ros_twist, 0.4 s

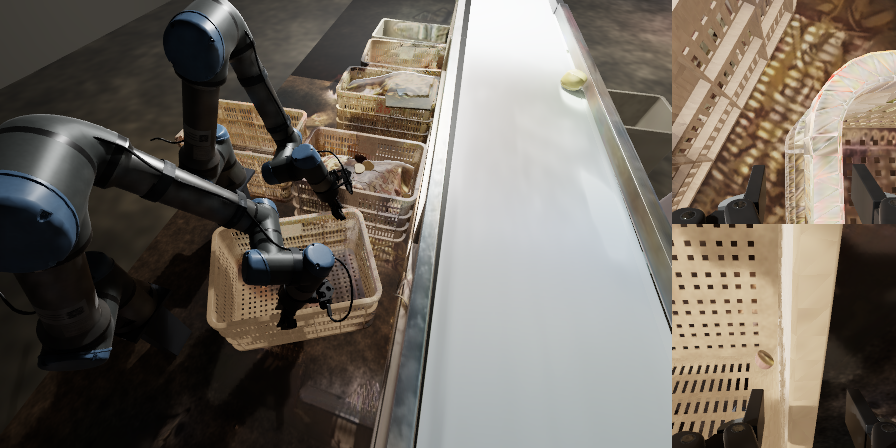R 416 -165 259, -36 -20 -91, 48 -88 0, 48. L 472 264 261, 33 18 -93, 48 -88 0, 49. Camera 670 -434 1122, -18 59 -79, 95 30 0

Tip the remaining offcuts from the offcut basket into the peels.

right_twist: {linear: {x: -0.001, y: -0.002, z: -0.031}, angular: {x: 0.00, y: -0.01, z: 0.00}}
right_gripper: {position: 0.015}
left_twist: {linear: {x: -0.001, y: 0.001, z: -0.032}, angular: {x: 0.00, y: 0.00, z: 0.00}}
left_gripper: {position: 0.015}
